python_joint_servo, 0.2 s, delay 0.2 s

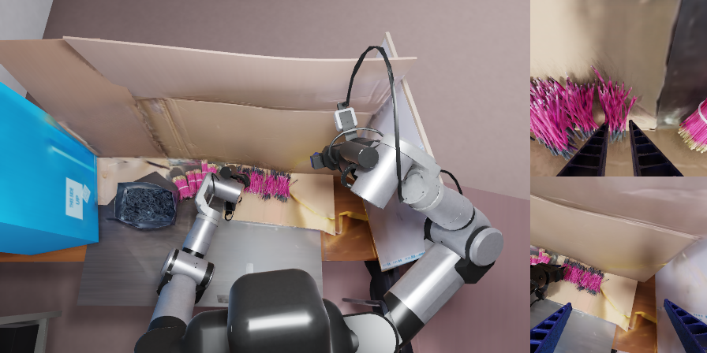R joints -88 -75 30 -109 -86 103 -42, 439 -230 467, 57 6 -82, 13 -99 2, 103. L joints -53 6 -18 -53 15 65 -104, 546 55 21, 37 -10 -92, 24 97 -1, 25. Camera 124 -14 1261, 31 -3 -95, -12 -99 -1
right.servo_j([-1.540, -1.316, 0.529, -1.900, -1.507, 1.800, -0.738])
right.gripper.move(0.103)
left.servo_j([-0.918, 0.109, -0.311, -0.921, 0.270, 1.126, -1.819])
left.gripper.move(0.025)

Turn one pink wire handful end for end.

left.servo_j([-0.935, 0.137, -0.387, -0.901, 0.328, 1.105, -1.857])
left.gripper.move(0.021)
